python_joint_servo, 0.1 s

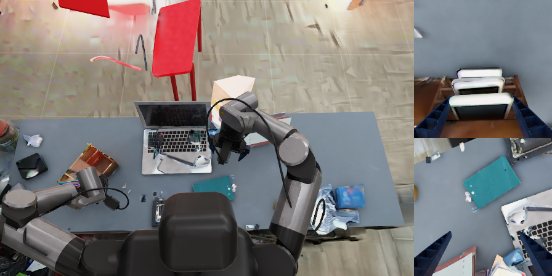R joints -101 -48 100 -70 59 -77 -32, 406 -136 227, -23 8 -97, 34 94 0, 100. L joints -62 80 -98 -108 -132 -51 -32, 316 421 68, 18 25 -95, -82 57 0, 78. Camera 0 -45 1351, 39 -1 -92, -3 -100 0
right.servo_j([-1.763, -0.835, 1.747, -1.227, 1.023, -1.339, -0.562])
right.gripper.move(0.100)
left.servo_j([-1.079, 1.393, -1.716, -1.888, -2.300, -0.891, -0.564])
left.gripper.move(0.078)

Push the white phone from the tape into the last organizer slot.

right.gripper.move(0.101)
left.servo_j([-1.082, 1.392, -1.716, -1.870, -2.288, -0.882, -0.549])
left.gripper.move(0.043)
